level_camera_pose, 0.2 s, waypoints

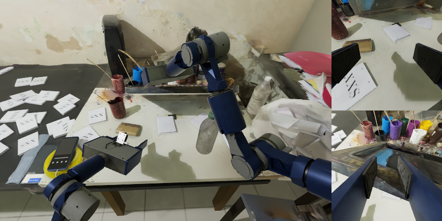R -29 339 546, -27 66 70, 93 0 36, 30. L -120 491 373, 32 53 79, 93 0 -38, 85. Base. Camera 605, 0 67 74, 100 0 0
R493585386473566570593500536030 L470623343532553579593500462085 B500500500

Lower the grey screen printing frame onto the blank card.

R493594379471565570593500537028 L470623343532553579593500462086
